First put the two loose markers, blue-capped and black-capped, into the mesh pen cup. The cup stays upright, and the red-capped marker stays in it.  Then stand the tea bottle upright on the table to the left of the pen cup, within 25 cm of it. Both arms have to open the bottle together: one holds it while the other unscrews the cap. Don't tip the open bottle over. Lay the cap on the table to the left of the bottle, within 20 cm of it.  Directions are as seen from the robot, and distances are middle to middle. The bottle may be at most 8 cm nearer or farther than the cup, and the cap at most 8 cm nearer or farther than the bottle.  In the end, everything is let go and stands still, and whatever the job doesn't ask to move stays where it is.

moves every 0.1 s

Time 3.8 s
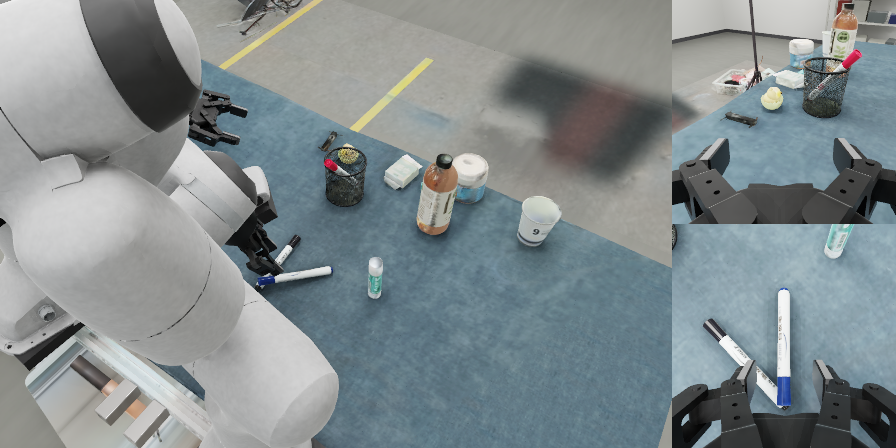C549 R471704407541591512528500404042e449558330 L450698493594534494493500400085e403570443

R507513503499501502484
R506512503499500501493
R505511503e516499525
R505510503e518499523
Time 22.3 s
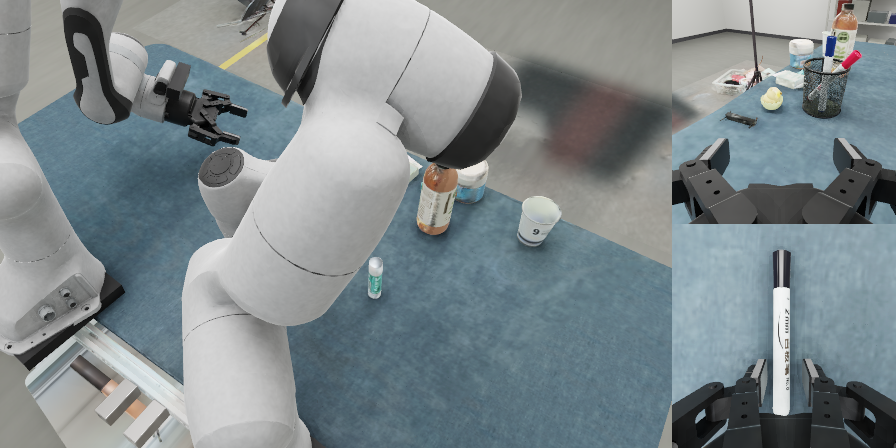C549 R467720413510598519587500452030e511570354 L450698492594534494493500400085e403570442

R499504502
R500502501
hold
hold
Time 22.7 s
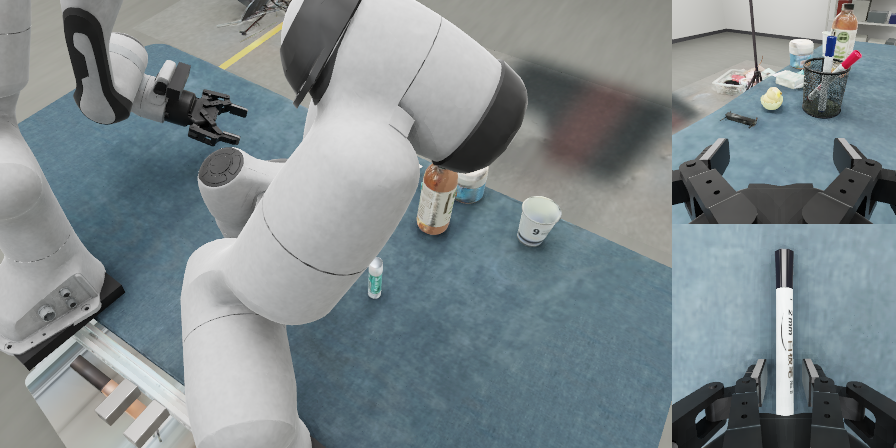C549 R466721413510598518587500451030e513572355 L450698492594534494493500400085e403570442

hold
hold
hold
R501499500500500500470
R501499500500500500470
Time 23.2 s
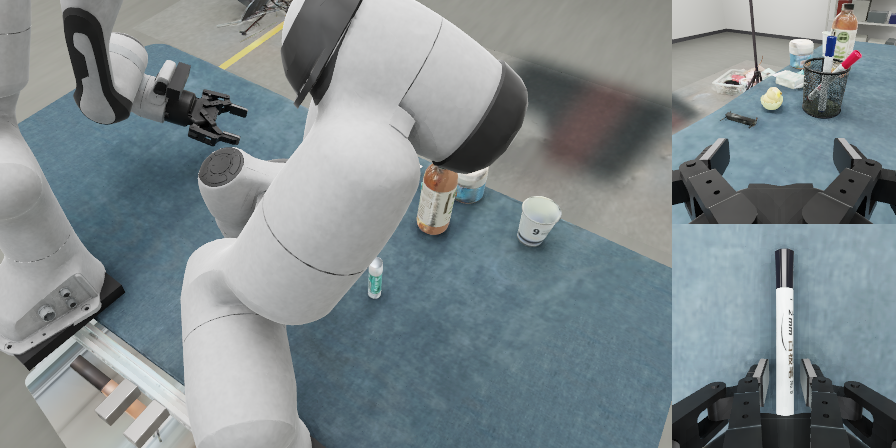C549 R466721413510598518587500451023e513572355 L450698492594534494493500400085e403570442

R501499500500500500473
R501499500500500500482
R501499500500500500486
R501499500500500500486
R501490500500500500486
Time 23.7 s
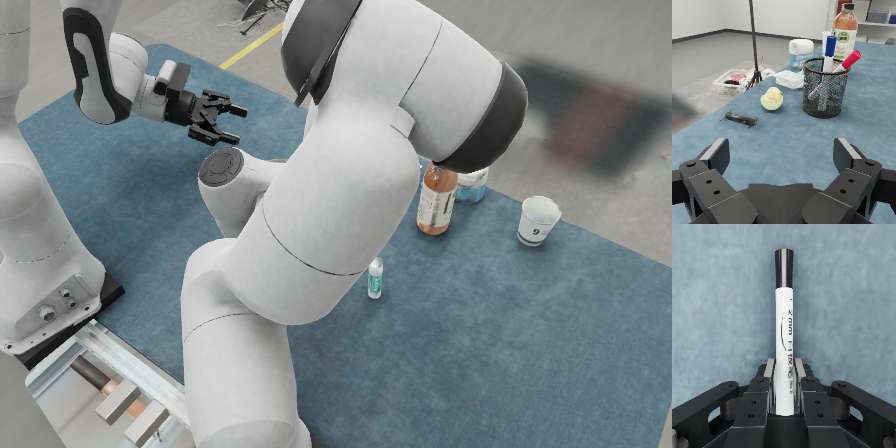C549 R466721413510598518587500451014e513571355 L450698492594534494493500400085e403570442

R501481500
R502474500
R503470497
R505473495498501499490
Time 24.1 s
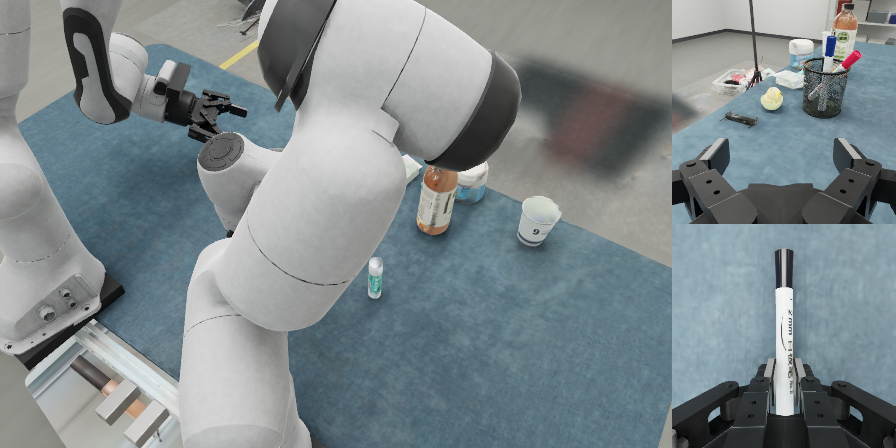C549 R466714416509598519587502450014e508567350 L450698492594534494493500400085e403570442

R507477494497501499490
R510476498496503501490
R512473503495505503490e508496463
R520464515493510507490
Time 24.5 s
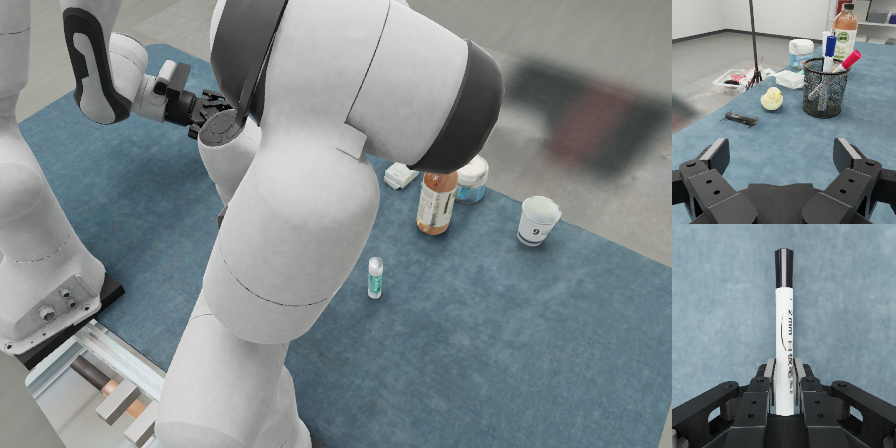C549 R469706417511598516584500446014e504562341 L450698492594534494493500400085e403570442

R526456524491514510490
R530446535489517515490
R531438542488519518490
R531434545488520520490
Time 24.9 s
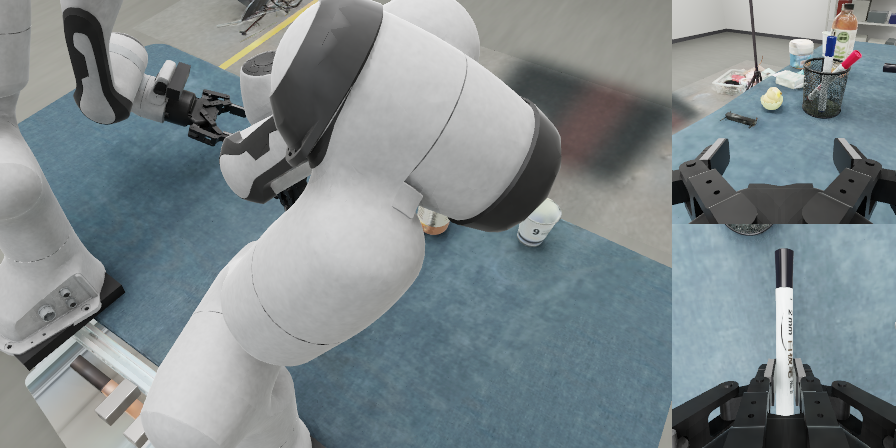C549 R481693427504600504572500431014e514567333 L450698492594534494493500400085e403570442

R530433545488521520490
R528435544487520519490
R526438543487519518490
R521447539488516516490
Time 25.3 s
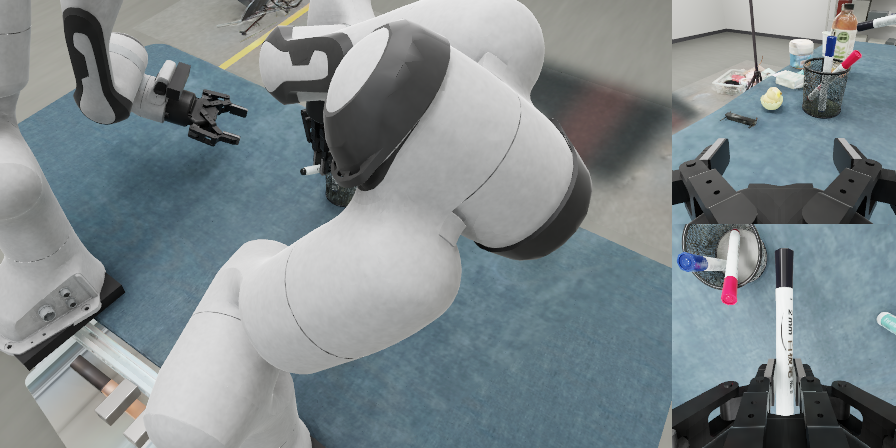C549 R493674440488599495554502416014e522572332 L450698492594534494493500400085e403570442

R517455535489514514490
R509468525492509512490
R503478517493506510490
R497487508495502508490
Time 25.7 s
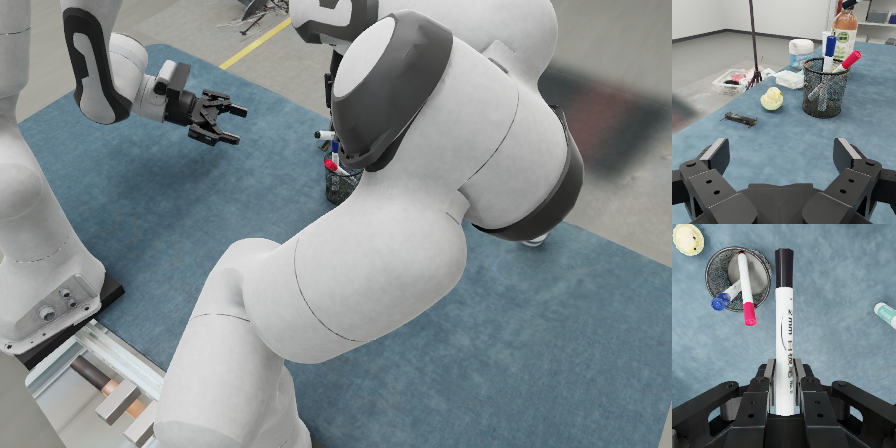C549 R499665448480598490544500410014e523573338 L450698492594534494493500400085e403570442

R494493503496501506490
R492496500497500505490
R492498499498499505490
R492498499498499505490
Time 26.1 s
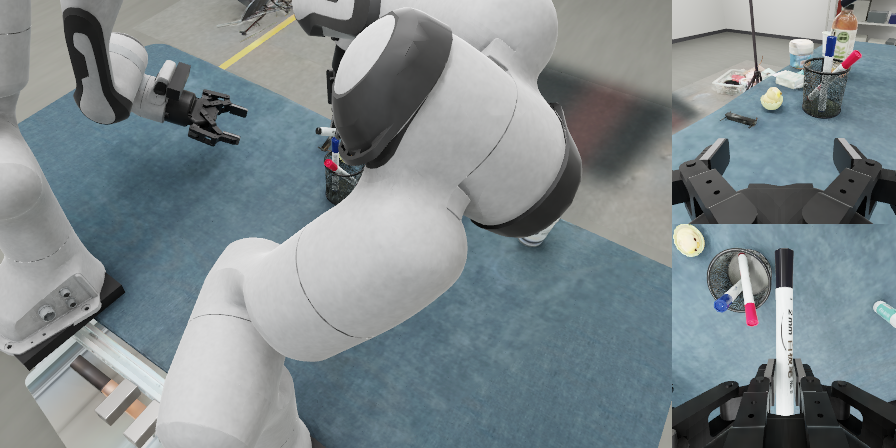C549 R499664449479597489543499410014e523574339 L450698492594534494493500400085e403570442

R492498499498499505490
R493498500499499505490
R496498501499499503490
hold
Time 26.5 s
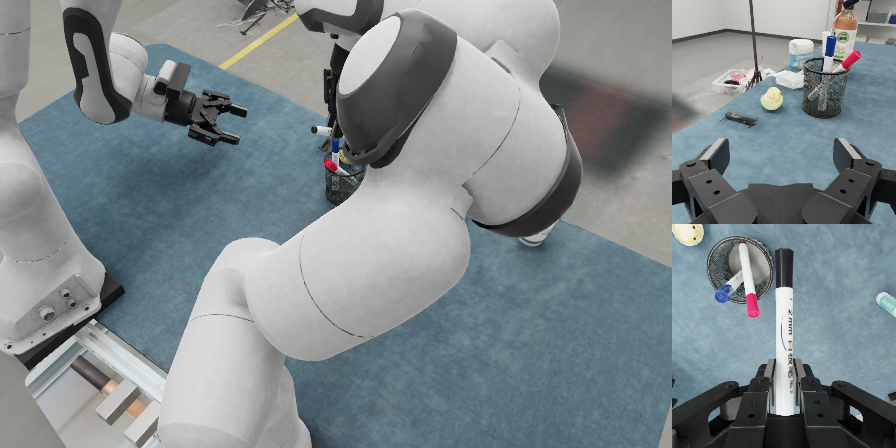C549 R497664448476596488544500410014e524574340 L450698492594534494493500400085e403570442

hold
hold
hold
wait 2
R500501502497500506490
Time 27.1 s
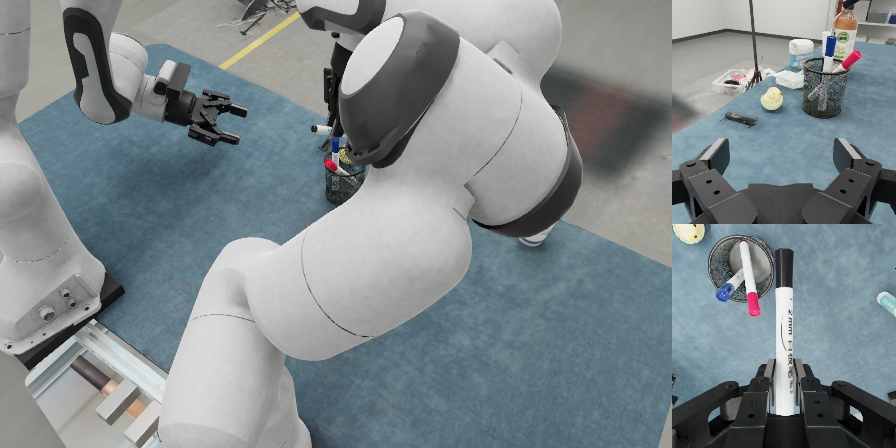C549 R497663449475596487544500410014e525575341 L450698492594534494493500400085e403570442

R500501505494500513490
R501502512489500524490
R501502517486501532490
R501502521483501537490
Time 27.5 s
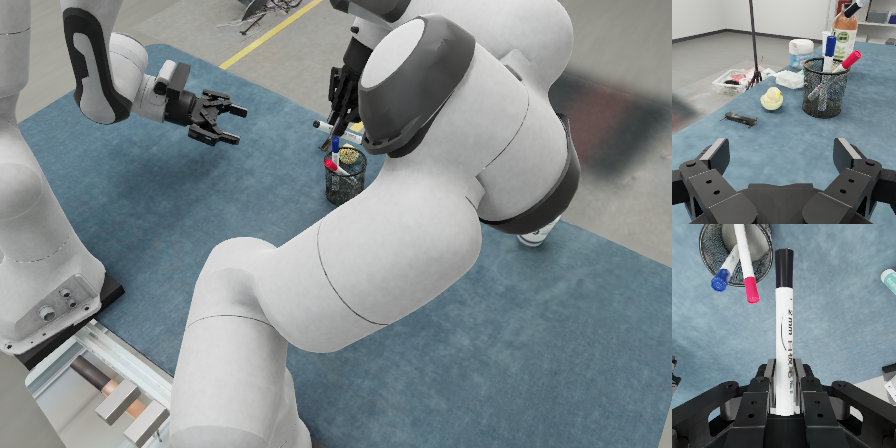C549 R498663450457587477544498410014e529582348 L450698492594534494493500400085e403570442

R500503524482501540490
R500503524483501539490
R500503525484501537490e518576554
R503507523487501530490e510567546
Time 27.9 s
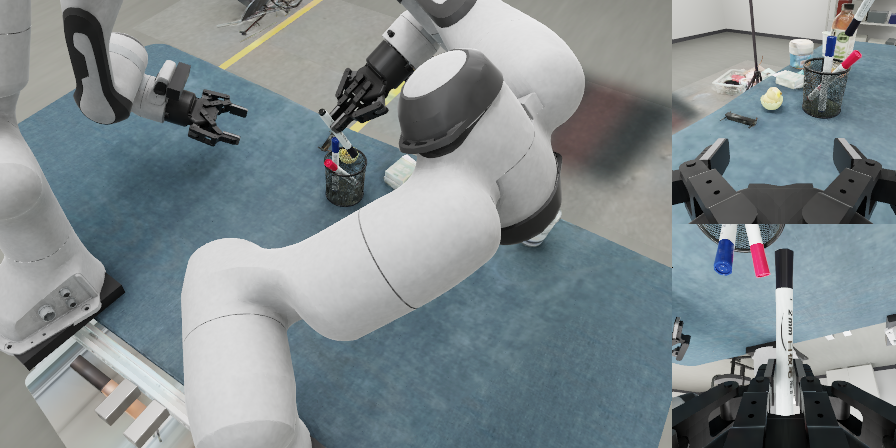C549 R497665454429560463545499411014e536600362 L450698492594534494493500400085e403570442

R505511520490501524490
R508518517494501515490
R509522514497502509490
R510527511498502505490
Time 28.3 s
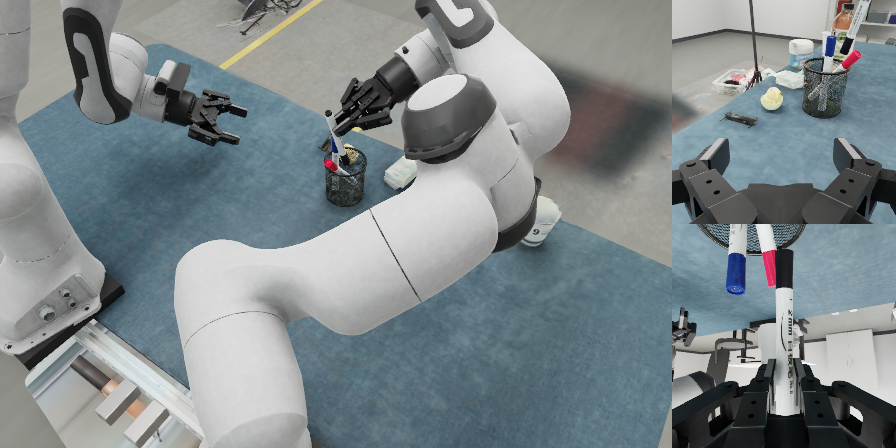C549 R498671458420545460545500411014e537613370 L450698492594534494493500400085e403570442

R511529508
R513537508
R514545508
R514546507
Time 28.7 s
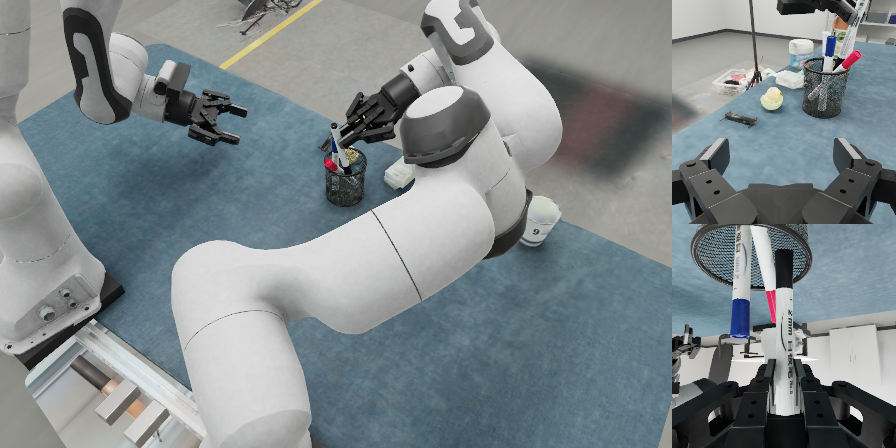C549 R501680460418542461544500410014e537620374 L450698492594534494493500400085e403570442

R514544507
R512537506e493520514
R512532506e493516512
R511521504501499497490
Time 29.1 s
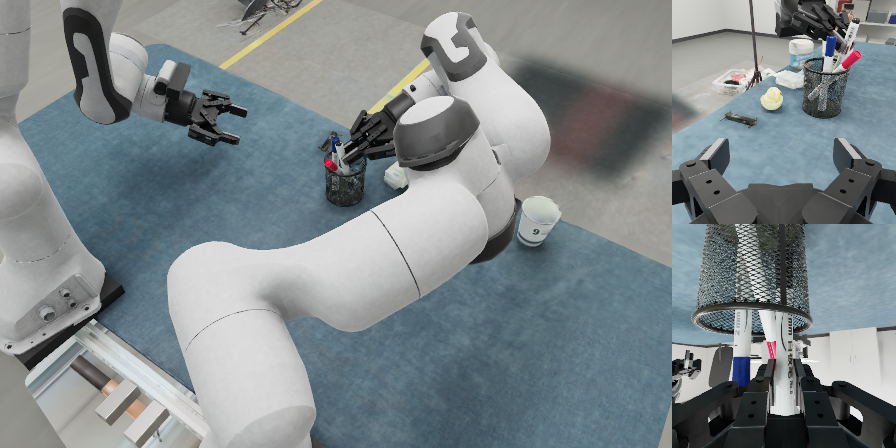C549 R502691461418541461543500410014e535626377 L450698492594534494493500400085e403570442

R508511503501499497490
R507505502501499497516
R507504501500500497516
R507504501500500497516
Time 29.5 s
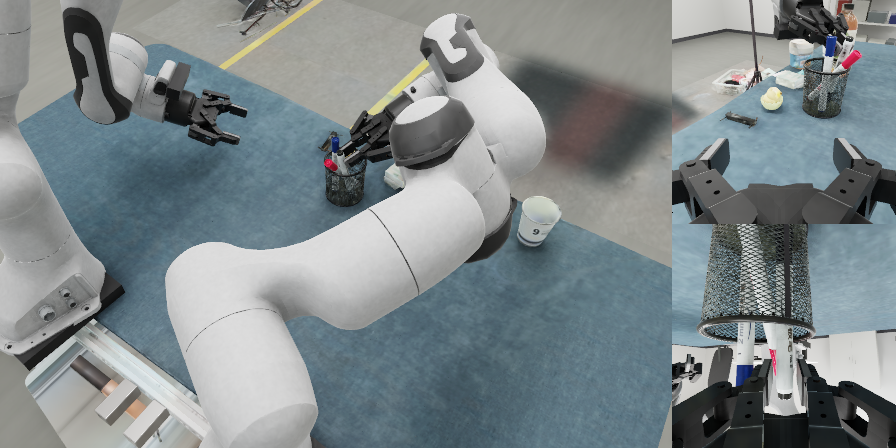C549 R503692462418542461544501410025e534626378 L450698492594534494493500400085e403570442

R507505500500500497509
R506505500
R503504500
R501503500
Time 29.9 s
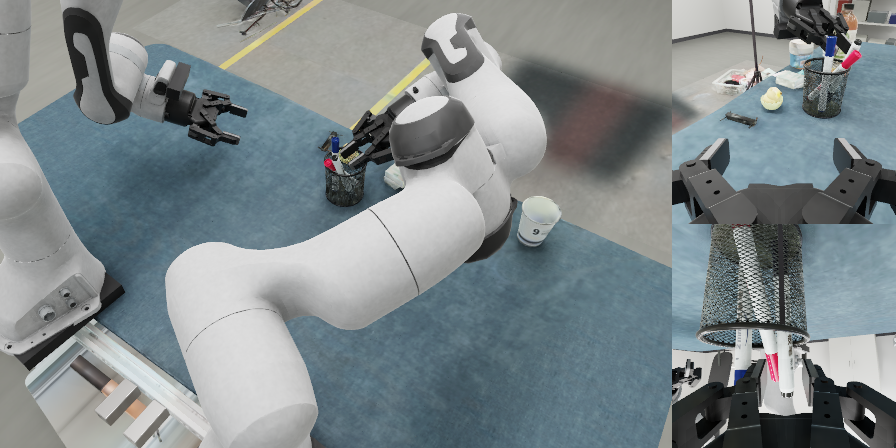C549 R505693462419544461544500410030e534626378 L450698492594534494493500400085e403570442

hold
hold
hold
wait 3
R505491503
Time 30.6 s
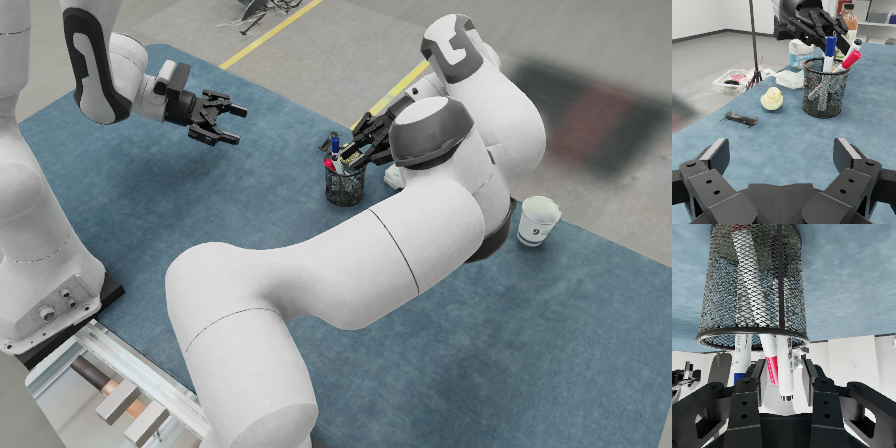C549 R505693462419544460544500410030e534627379 L450698492594534494493500400085e403570442

R511484506
R521470511
R528460516
R528451517
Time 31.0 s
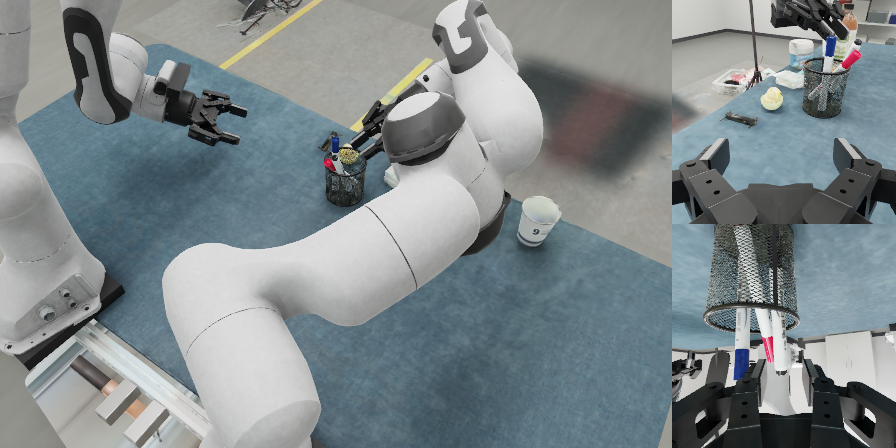C549 R511686463420545459545499411030e532627381 L450698492594534494493500400085e403570442

R526446517501502500500
R522455511503503495540
R521464504504504490540
R522476493506504484540
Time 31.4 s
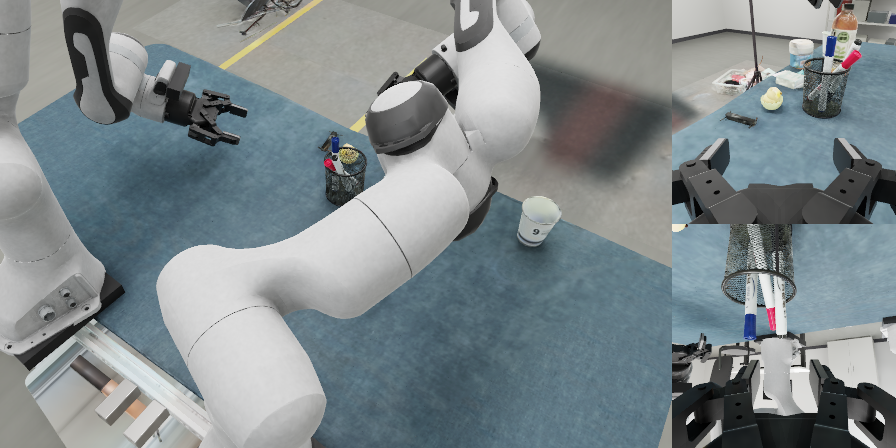C549 R518674466422550462544500410045e529624384 L450698492594534494493500400085e403570442

R526483485508504478540
R528488476510504472536
R529490467510504468527e511406428
R531493460511504464518e498398422
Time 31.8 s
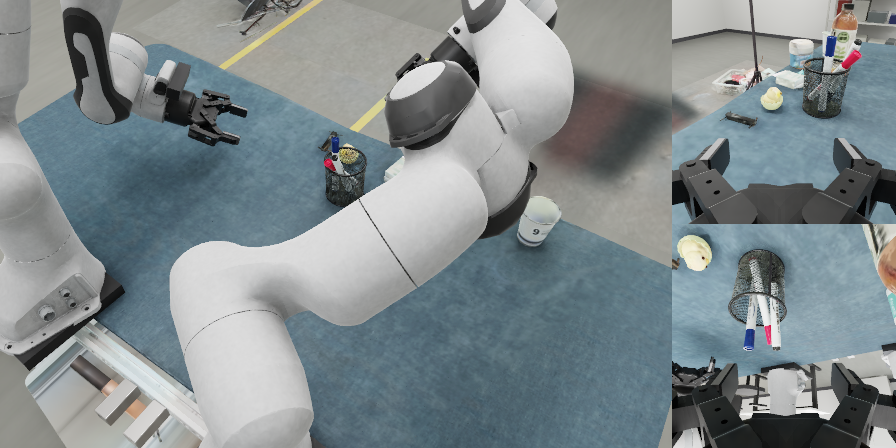C549 R528668465433570474537501407079e533608371 L450698492594534494493500400085e403570442

R532496454511504460510
R534499448511504458500
R535501444511504457500
R535504442510504457500
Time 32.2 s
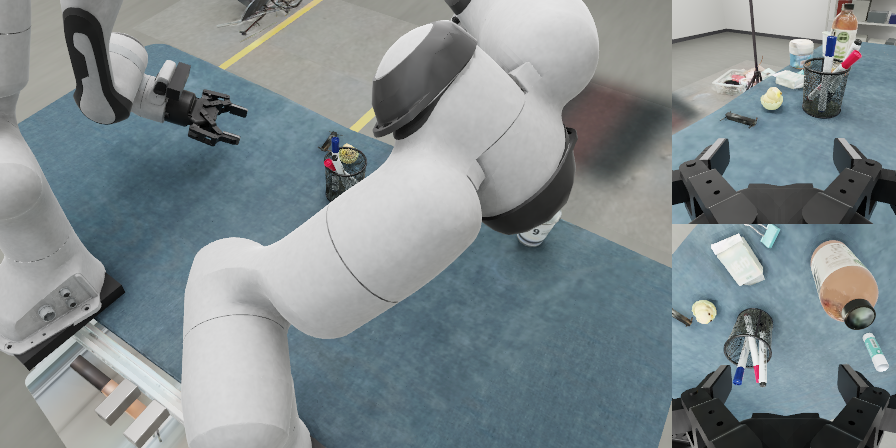C549 R539663459462592490532503405085e529585353 L450698492594534494493500400085e403570442

R536506442509505458500
R529510447506505465500
R523512452504504471500
R514515462500503481500e442463488
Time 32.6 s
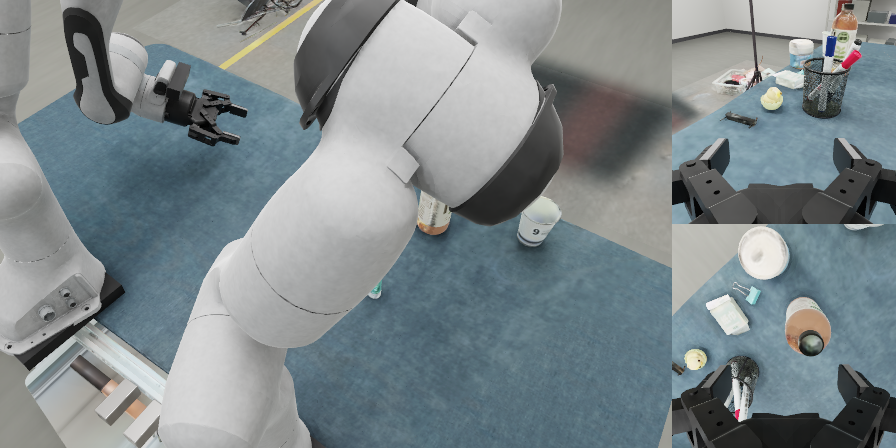C549 R547661451491600501529504404085e515568340 L450698492594534494493500400085e403570442

R509515470499502488500
R505514478498502493500
R504512483499502496500
R504511485499502497500
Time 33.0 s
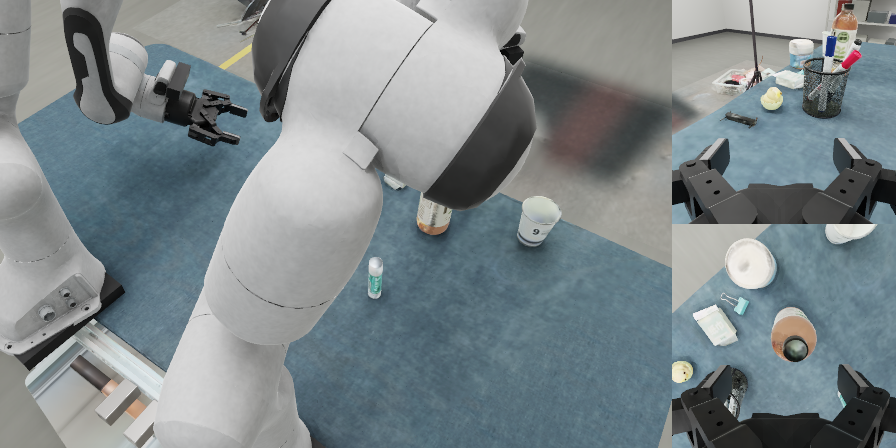C549 R548662448499600500529501404085e509564340 L450698492594534494493500400085e403570442

R504510486
R503509487
R501506491
R500502495
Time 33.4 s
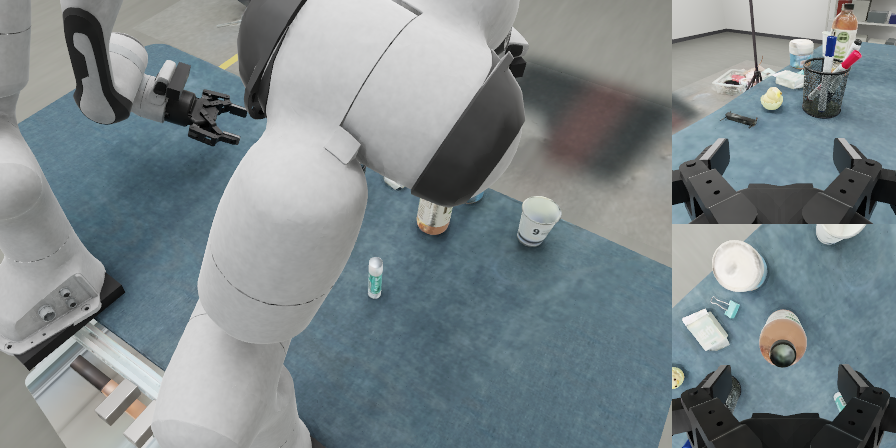C549 R549665444500600500528500404085e506563339 L450698492594534494493500400085e403570442

hold
R498498501
R499499502
R499500502
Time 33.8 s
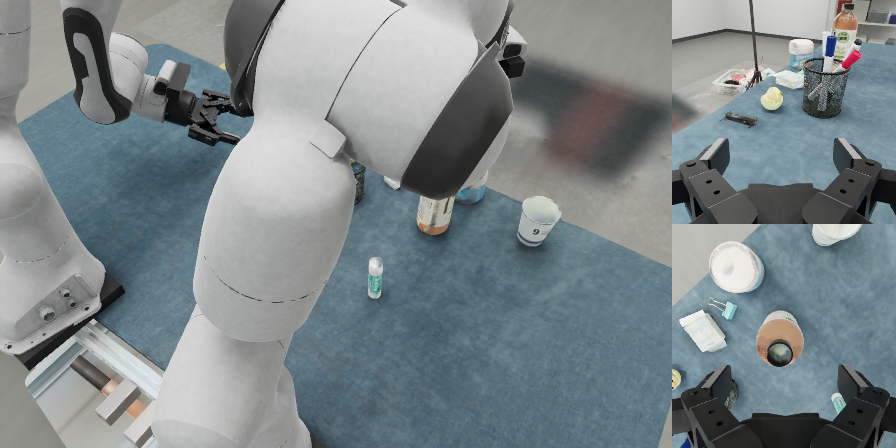C549 R549664444502600499528499404085e504562340 L450698492594534494493500400085e403570442

R499500502
R499500502
R499500502
R499500502
R499500502
R499500502
R498512503501500502467
R497523504501500502467
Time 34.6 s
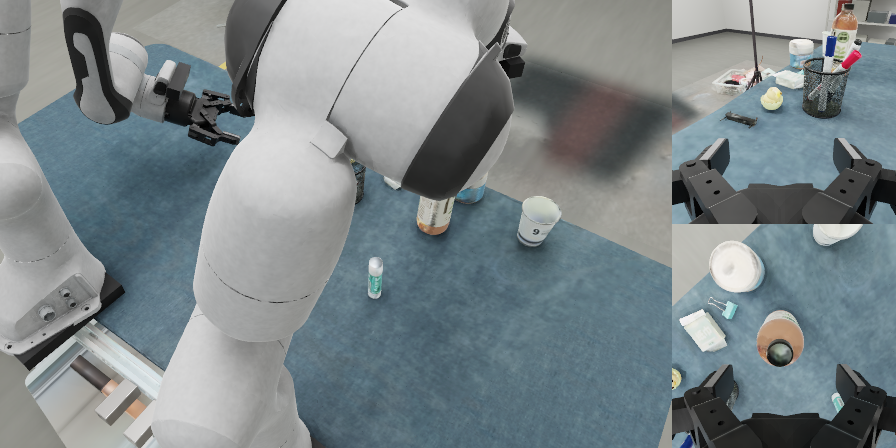C549 R549665444501600500528499404078e505562340 L450698492594534494493500400085e403570442

R497531504501500501470
R498536504500500500479
R499535503500500499488
R500533503
